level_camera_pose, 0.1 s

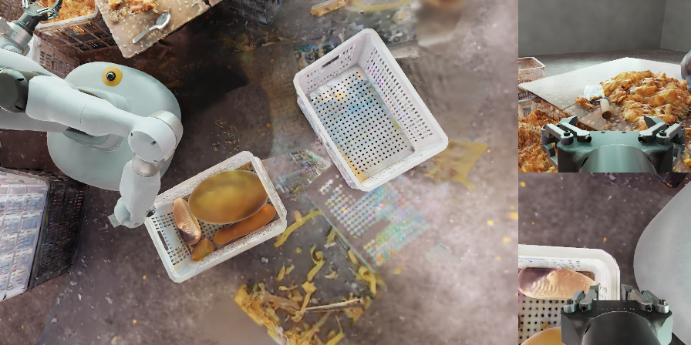R -615 1154 -90, -27 96 1, -47 -14 87, 34. L -951 999 727, 39 28 88, 92 0 -40, 102. Camera 1438, -14 99 3, 99 14 0
R346789228473596501453486587034 L262750432539528588592500460102

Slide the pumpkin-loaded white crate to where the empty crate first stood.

R347786220473596494452492587030
